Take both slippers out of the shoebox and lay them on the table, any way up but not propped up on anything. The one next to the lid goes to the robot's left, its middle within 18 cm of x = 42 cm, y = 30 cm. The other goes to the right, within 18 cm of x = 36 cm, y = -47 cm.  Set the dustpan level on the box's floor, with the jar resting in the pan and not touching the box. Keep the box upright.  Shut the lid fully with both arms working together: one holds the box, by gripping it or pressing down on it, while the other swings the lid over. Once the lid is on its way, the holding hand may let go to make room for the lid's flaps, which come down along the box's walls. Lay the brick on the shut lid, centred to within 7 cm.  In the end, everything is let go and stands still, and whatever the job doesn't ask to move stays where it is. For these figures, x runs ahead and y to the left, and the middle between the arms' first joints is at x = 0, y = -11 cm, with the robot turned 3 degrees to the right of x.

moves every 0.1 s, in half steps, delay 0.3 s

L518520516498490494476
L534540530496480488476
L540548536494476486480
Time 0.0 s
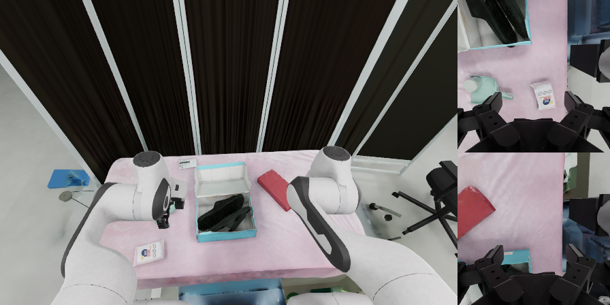C548 R568694351498600500501500400085e570611232 L442695347498600500500500400085e445610229

L548562544490472484489
L556570550488470484500
L554562550490472486500
L556564554490470484500
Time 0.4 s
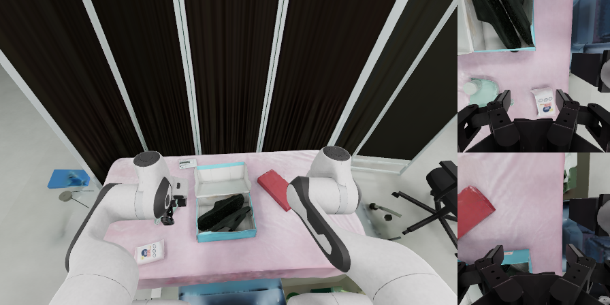C548 R568694351498600500501500400085e570611232 L446700350504600500509500400061e445608234

L558564556490468482500
L552558550490470484500
L554562552490470484500
L558566556490470484500
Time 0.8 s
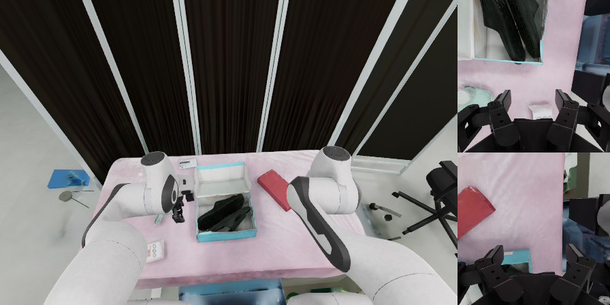C548 R568694351498600500501500400085e570611232 L453708356513599498522495403061e445605245

L556564554490472486500
L558570554490472486500
L558572556490472486500
L554570554490474488500
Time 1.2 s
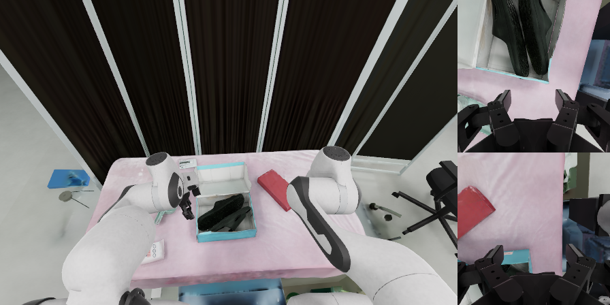C548 R568694351498600500501500400085e570611232 L460716363521598497535489407061e445603257

L542556542492480490500
L536550538492484494500
L532544532494488494500
L532540530496488496500
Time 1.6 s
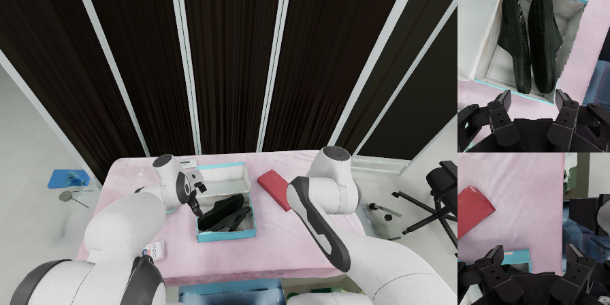C548 R568694351498600500501500400085e570611232 L466725369528596496544484412061e445602269

L530538526496490496500
L526534524496492496500
L522530520498492498500
L520528520498492498500
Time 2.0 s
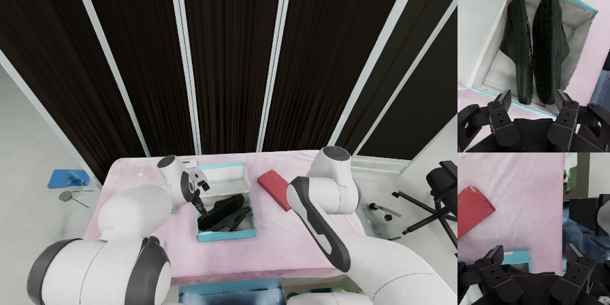C548 R568694351498600500501500400085e570611232 L470730372531595496548481414061e446603277

L520526518498492498500
L522526518498492498500
L520524516498494498500
L518520514498494498500
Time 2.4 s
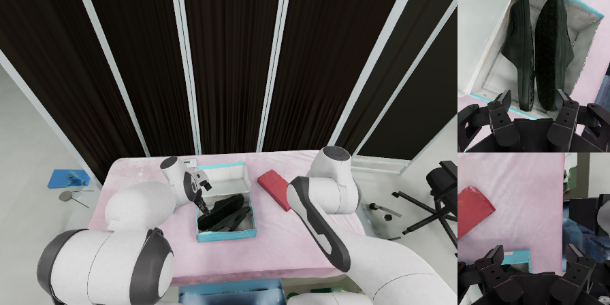C548 R568694351498600500501500400085e570611232 L471733374532595496549480415061e446604281

L514516510
L512514508
L510512508
L510510508
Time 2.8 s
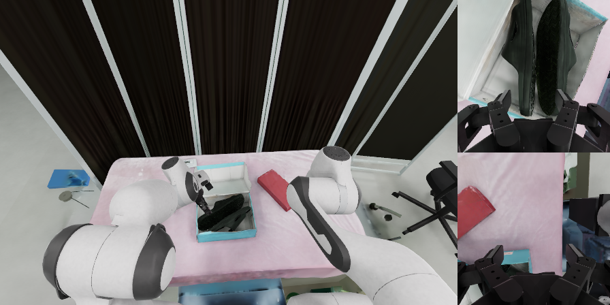C548 R568694351498600500501500400085e570611232 L472734375533594496550480416061e447604283

L508510506
L506508504
L504504502
hold
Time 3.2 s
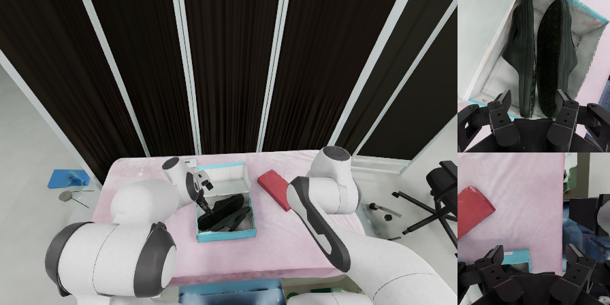C548 R568694351498600500501500400085e570611232 L473735376533594497551479417061e447604284

hold
hold
hold
hold
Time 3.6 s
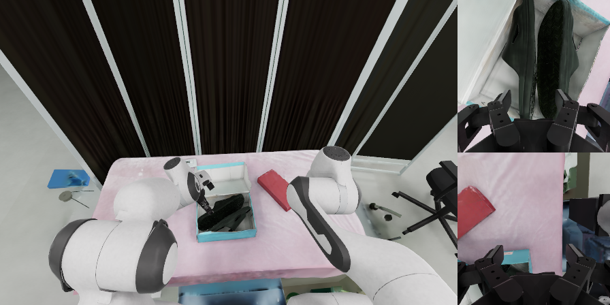C548 R568694351498600500501500400085e570611232 L474736376533594496552479417061e447605286

L500526500
L500546500
L500562500498502500500
L500556498
L500552498
L500542502
L500536504
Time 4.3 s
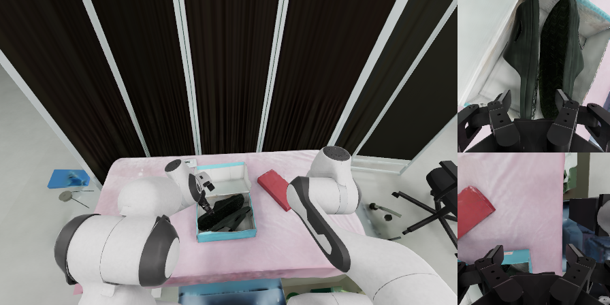C548 R568694351498600500501500400085e570611232 L474742376533594496554478418061e448606289

L500532504502506498500
L500528504502506498500
L500526504502506498500
L498524504502506498500
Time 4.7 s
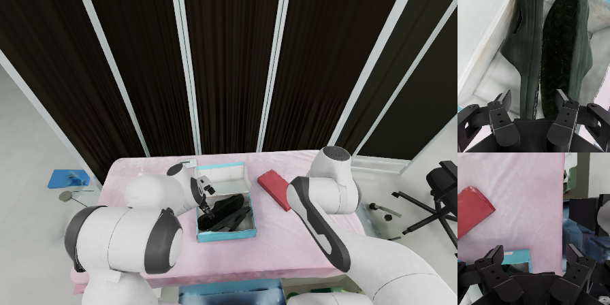C548 R568694351498600500501500400085e570611232 L474747376533594496554478419061e448608294

L498524504502506498500
L498522504502506498500
L500516504502506500500
L500510504502506500500
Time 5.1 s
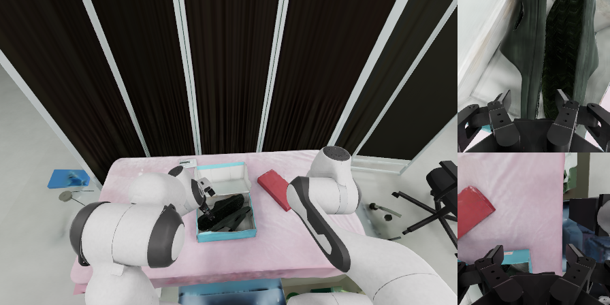C548 R568694351498600500501500400085e570611232 L474751376533594495554477419061e448609297

L500506504504506500500
L498504504504506498500
L498504502502506498500
L498504502502506498500
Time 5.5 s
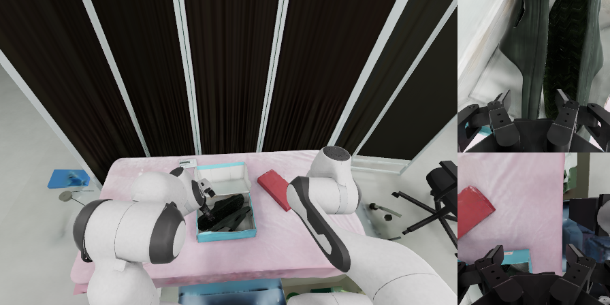C548 R568694351498600500501500400085e570611232 L474752376533594495554477419061e449609298

L498504502
L498502502
hold
hold
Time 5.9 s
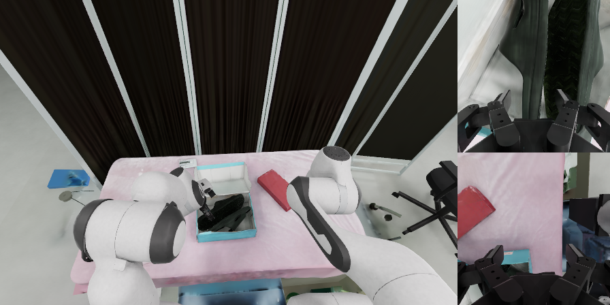C548 R568694351498600500501500400085e570611232 L474752376533594496552478417061e449610298

hold
L496500500
hold
hold
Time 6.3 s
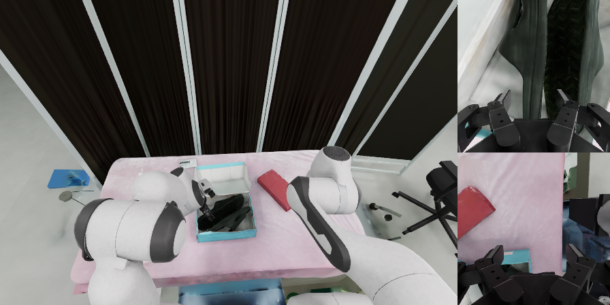C548 R568694351498600500501500400085e570611232 L475753376534594496551478417061e449610299

hold
hold
L500500498500500500460
L500500498500500500460
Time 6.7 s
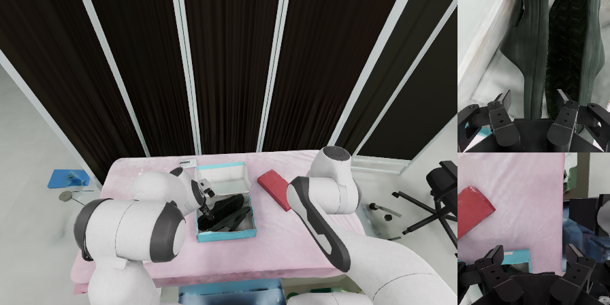C548 R568694351498600500501500400085e570611232 L474753376534594496551478417061e448610299

L500500498500500500460
L500500498500500500460
L500500498500500500462
L502500496500500500471
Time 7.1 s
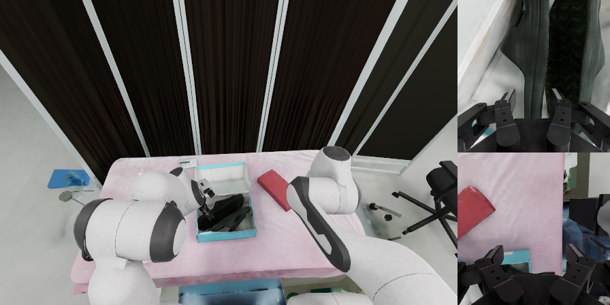C548 R568694351498600500501500400085e570611232 L474753376534594496552478417039e448610299

L502500496500500500471
L502500496500500500472
hold
hold
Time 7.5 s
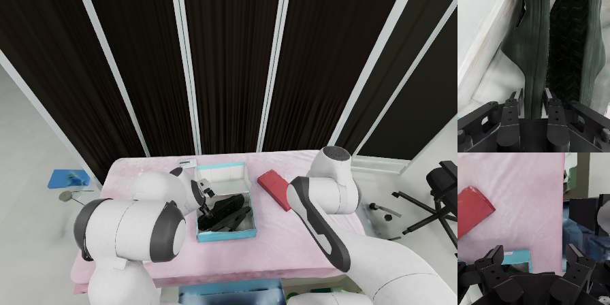C548 R568694351498600500501500400085e570611232 L474752377534594496552478417028e448609297

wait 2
L504452494
L508404492
L508356490
L504322488
L498354486
L490354486
L486356484496496504490
L484392484494496504490
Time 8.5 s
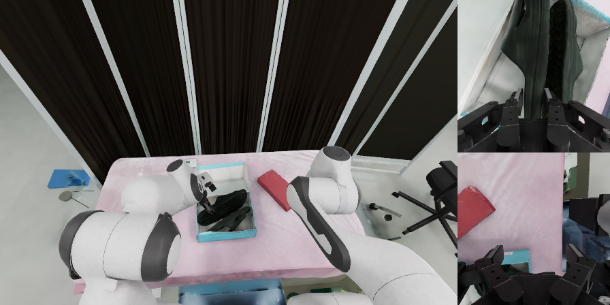C548 R568694351498600500501500400085e570611232 L477734377535594497550479416028e447605286

L484426490494496504490
L486460490494494504490
L486482492494496504490
L486488492492496504490
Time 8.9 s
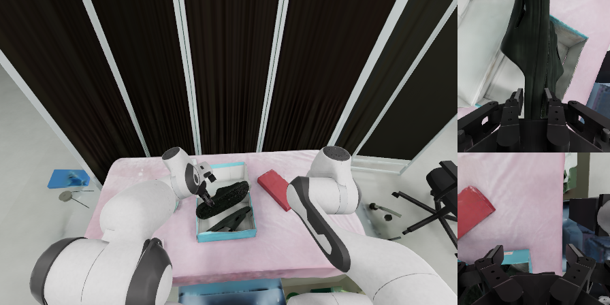C548 R568694351498600500501500400085e570611232 L477719376535594498549480415028e446603275

L486488494494496504490
L488488498496496502490
L494486500
L498488500
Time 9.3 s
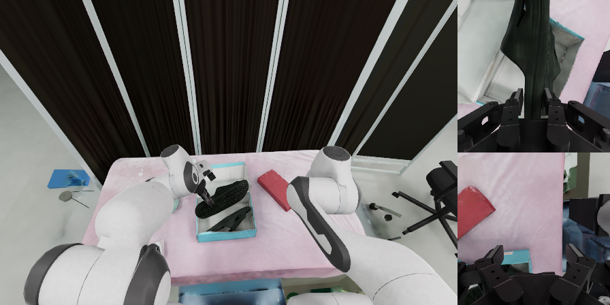C548 R568694351498600500501500400085e570611232 L476718375534594496550478416028e446603273

L502492500
L502496498
hold
hold
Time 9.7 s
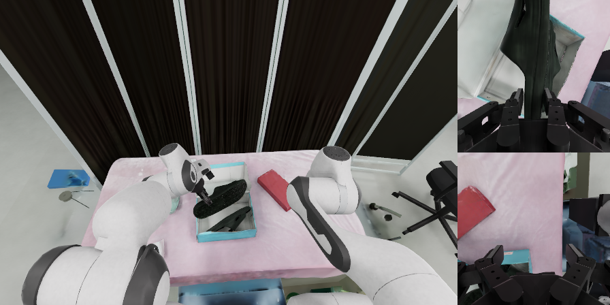C548 R568694351498600500501500400085e570611232 L475716375533594496552478417028e446602272

L502504498
L502504498
L502504498
hold
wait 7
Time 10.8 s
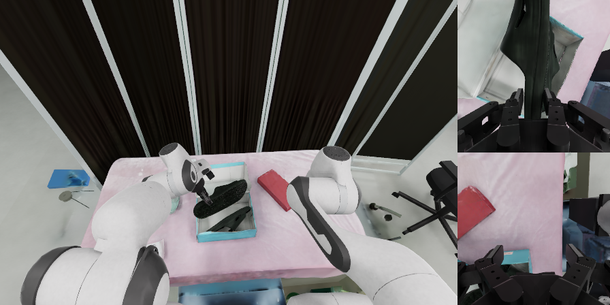C548 R568694351498600500501500400085e570611232 L475716375534594496551478417028e446602272

hold
L472500496500494500490
L442500490500486500490
L416498484500480500490
L426496482500484500490
L420494478502482500490
L418492476502482502490
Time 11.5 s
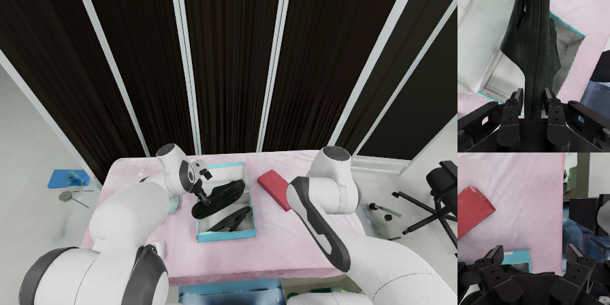C548 R568694351498600500501500400085e570611232 L470717374534594496555477420028e445602271

L408492472502482502490
L426494476502486502490
L422494476502484502490
L420494476502484500490
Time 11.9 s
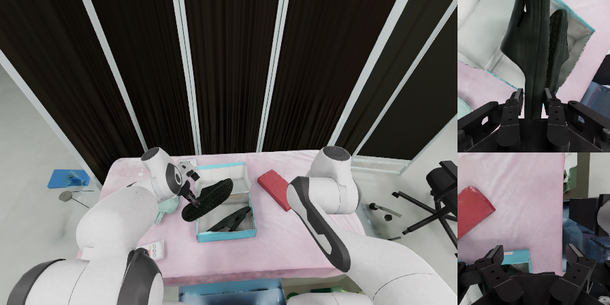C548 R568694351498600500501500400085e570611232 L458717372535594499563476426028e443602267

L408494474502482500490
L424494478502486500490
L422494476502486502490
L420494474500486502490
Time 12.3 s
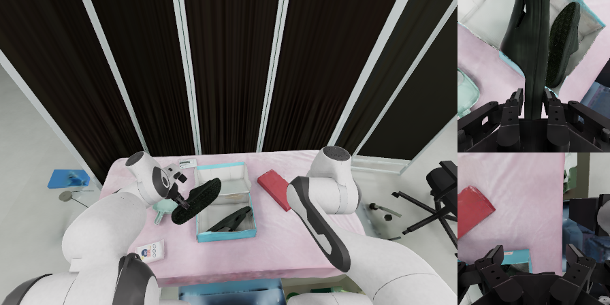C548 R568694351498600500501500400085e570611232 L447717370535594503569476432028e442602264

L410494472500484500490
L428494476500486500490
L424492474500486500490
L422492472500486500490
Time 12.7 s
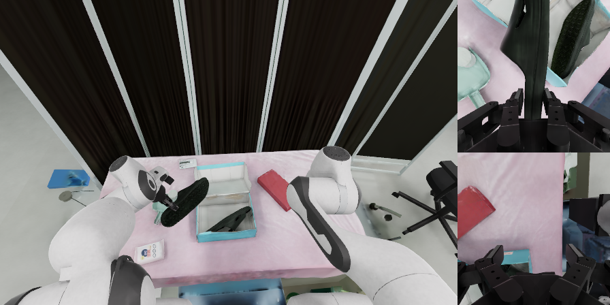C548 R568694351498600500501500400085e570611232 L435717367534594506576476439028e441602262

L412492470500484500490
L428492472500488500490
L426492472500488498490
L424492472500488498490
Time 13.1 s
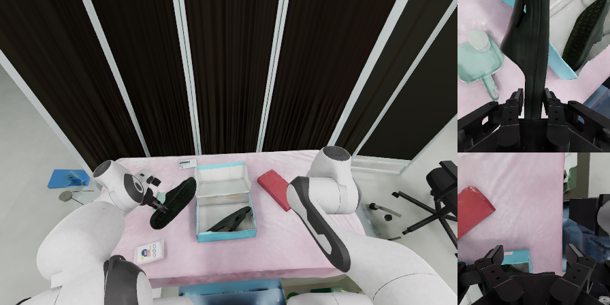C548 R568694351498600500501500400085e570611232 L423717365533594509581477447028e441602260

L412492472500486498490
L428492476500490500490
L422490478500488500490
L418490480500488500490
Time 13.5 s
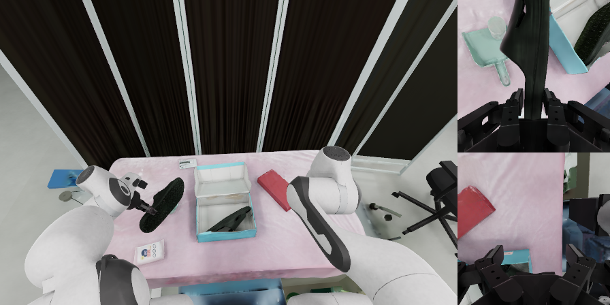C548 R568694351498600500501500400085e570611232 L412717361533594513586476455028e440602260

L406490480500486500490
L422492484498490500490
L416494484498490498490
L412498484496488498490
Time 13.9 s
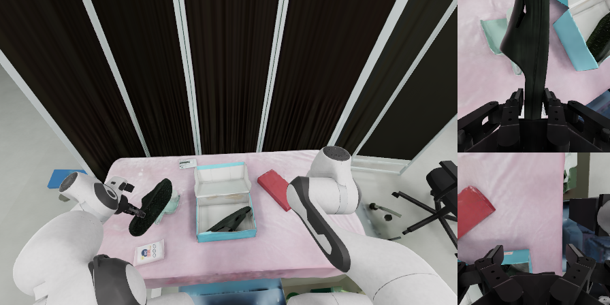C548 R568694351498600500501500400085e570611232 L401717358531594516590477463028e439602259

L400500484496486498490
L416500486496490498490
L414508486496490498490
L412516486496488498490
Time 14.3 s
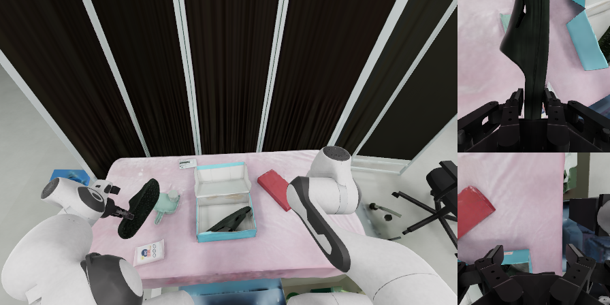C548 R568694351498600500501500400085e570611232 L390716355530593520593476471028e438602260

L404522484496486498490
L422518490498490498490
L432538496500492498490
L442558500500494498490
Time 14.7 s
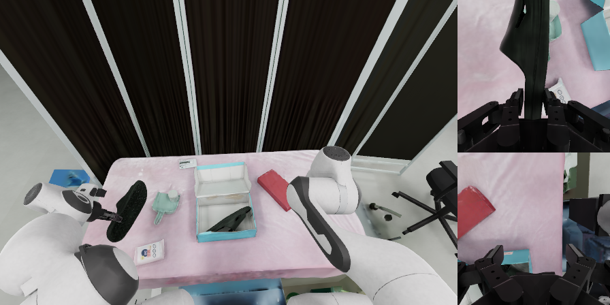C548 R568694351498600500501500400085e570611232 L377718351528594521595476481028e435603264

L442578502500494500490
L450566504
L458576506
L466582508
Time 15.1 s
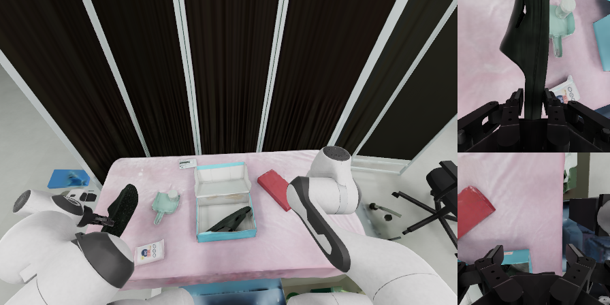C548 R568694351498600500501500400085e570611232 L372723350528593522596474485028e432603270

L472588510
L474578508
L478572508
L480564512
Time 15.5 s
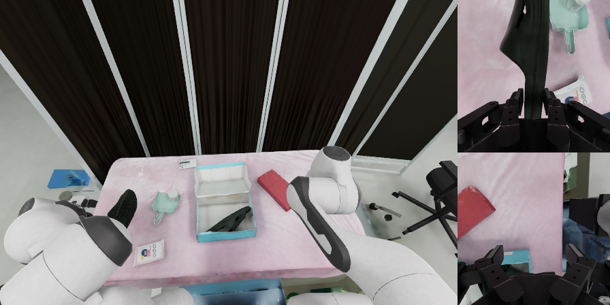C548 R568694351498600500501500400085e570611232 L369734349528593522596474487028e428605278

L482556514
L482550514
L482542514
L482536514
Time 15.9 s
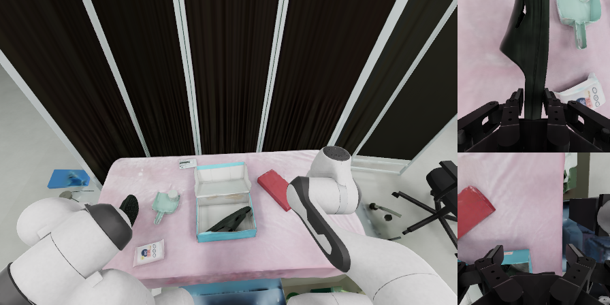C548 R568694351498600500501500400085e570611232 L368744349528594521596474487028e425607286

L482532514
L482530512
L482528512
L482530510
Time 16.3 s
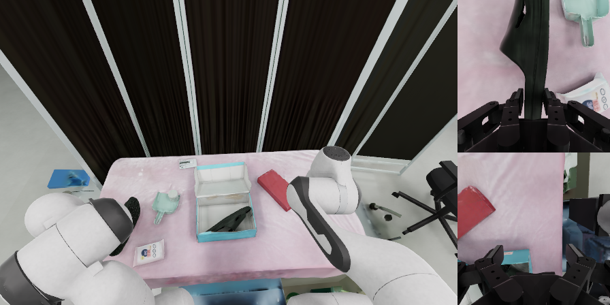C548 R568694351498600500501500400085e570611232 L368748349528594521596474487028e424609290

L482524510
L482520510
L482514510
L484512510
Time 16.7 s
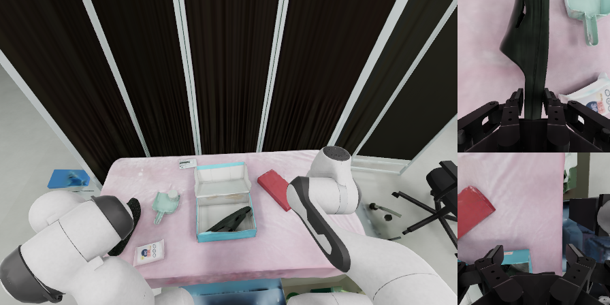C548 R568694351498600500501500400085e570611232 L368751349528594520596474487027e423610292

L484512510
L484512510
L486512508
L488510504
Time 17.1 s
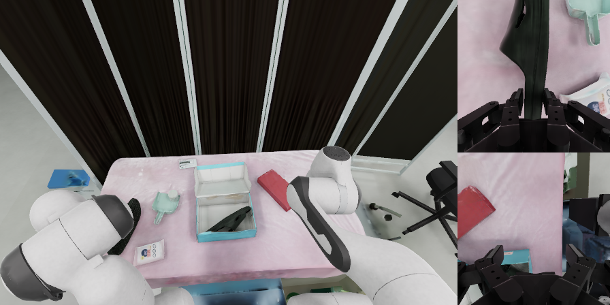C548 R568694351498600500501500400085e570611232 L368751349528594521596474486027e422610293

L492508502
L496506500
hold
hold
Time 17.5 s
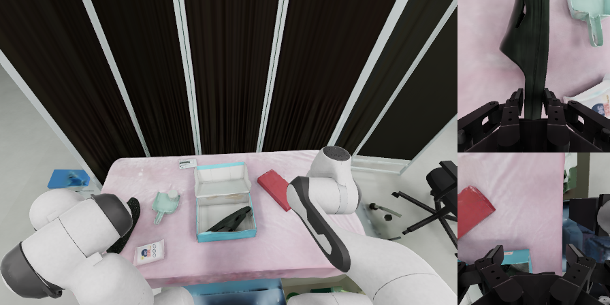C548 R568694351498600500501500400085e570611232 L366752350528594522596475485027e421611294

hold
hold
R500500500500500500490 L500500498500498500528
R500500500500500500490 L502500500500498500528
R500500500500500500493 L502500498500498500528
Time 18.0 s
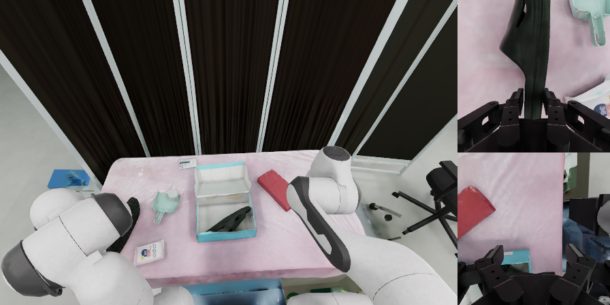C548 R568694351498600500501500400085e570611232 L366753350528594522596475485027e421611294

L506498500500500498520
L506494502502500498511
L506492502
L506492502
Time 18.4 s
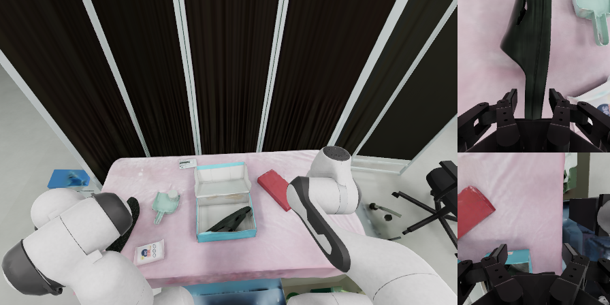C548 R568694351498600500501500400075e570611232 L365754350527594521596476486054e421612295

L506492502
L506492502
L506492500
L504492500
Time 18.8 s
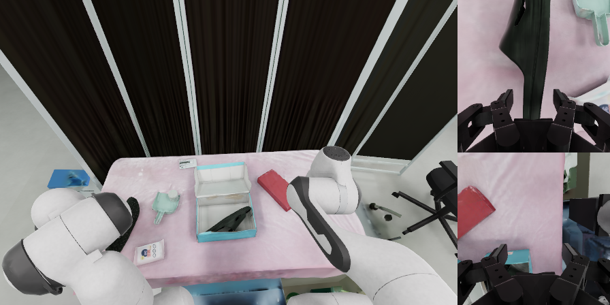C548 R568694351498600500501500400075e570611232 L366754350527594522596476486056e421612295

L504492500
L504494498
R478516508500492500500 L506466498
R454532516500484500500 L506438496
R434548524500478500500 L504414494
R440546520498480500500 L502424490
R436552522498480500500 L514422496494496502500
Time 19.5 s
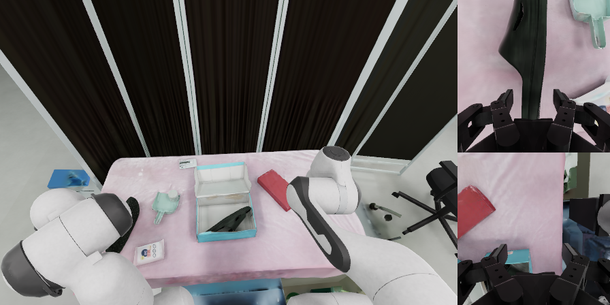C548 R566694352498600501503501400075e570611233 L366751352527593523596476485056e422610292

R432554524498478502500 L526426500490496504500
R424560528498474502500 L538424506488496504500
R420564528498472502500 L558444522486498508500
R418566530496472500500 L572464532484498512500
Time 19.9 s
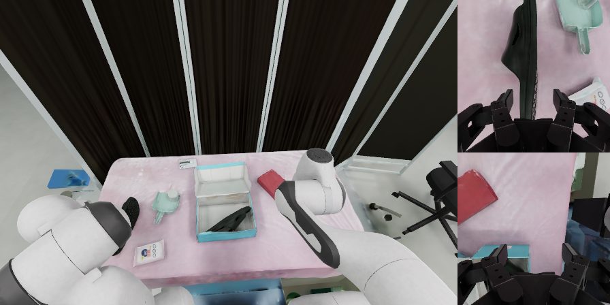C548 R557700355500600501513501401075e571608238 L366738352527594523596477484056e426607284

R418566530496472500500 L584486540482496516500
R438550524496480502500 L566500530486496514500
R438548526496480502500 L560506534486496518500
R434546532496478502500 L558508534486496520500
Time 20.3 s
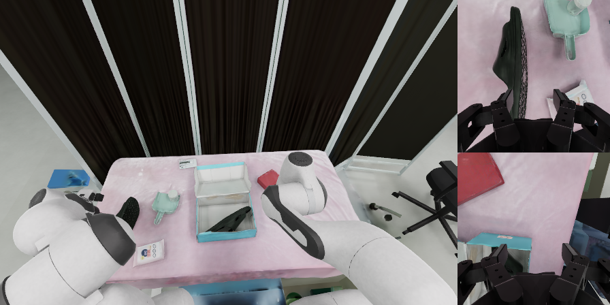C548 R546709358500600501527501404075e571605247 L375730357524596517596479485056e430604278

R424550536498476502500 L564508542484494522500
R436542530496480502500 L550506536488494518500
R432548530496480502500 L554506540490496518500
R430550532496480502500 L554506542488496520500
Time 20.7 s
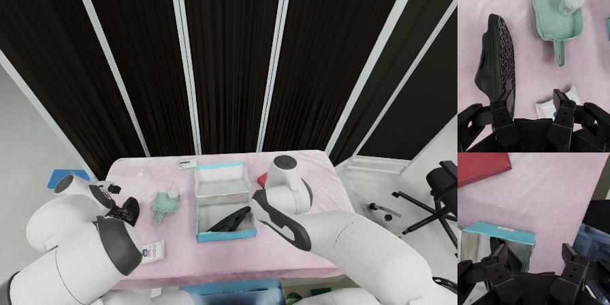C548 R538715361501600501536501407075e569603255 L385730362518598510598484485056e433604277

R422556534496478502500 L562506546486496522500
R436546528496482502500 L548506540490496518500
R434550530496482502500 L548518546492496518500
R430554534496482502500 L546530550490496520500
